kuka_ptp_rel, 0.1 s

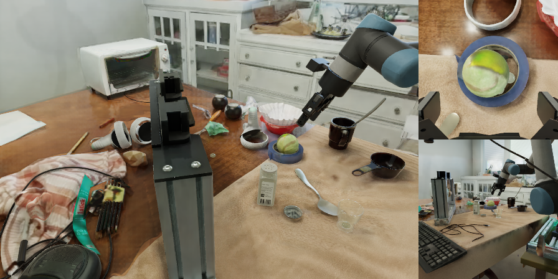R joints -209 -67 104 -139 -69 -31, 658 -112 126, 36 22 -91, 12 -98 -19, 85. Camera 316 595 498, 63 -59 -51, -69 -72 -2

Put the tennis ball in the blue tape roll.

PTP_REL {A1 -0.12, A2 -0.47, A3 0.01, A4 0.55, A5 0.03, A6 -0.13}
GRIP(85.0)
